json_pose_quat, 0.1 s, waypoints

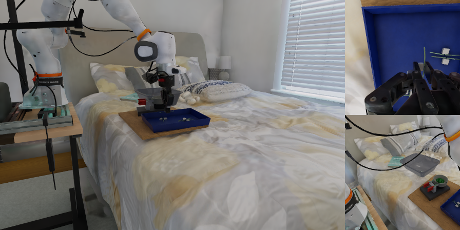R 514 -340 97, 3 3 -100, 4 100 3, 16. Camera 164 -1309 344, 35 90 -25, 93 -36 0
{"arm": {"position": [0.514, -0.340, 0.097], "rotation": [0.016, 0.020, 1.000, 0.015], "gripper": 0.016}}

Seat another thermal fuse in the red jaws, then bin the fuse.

{"arm": {"position": [0.480, -0.303, 0.109], "rotation": [0.008, 0.150, 0.989, 0.010], "gripper": 0.000}}
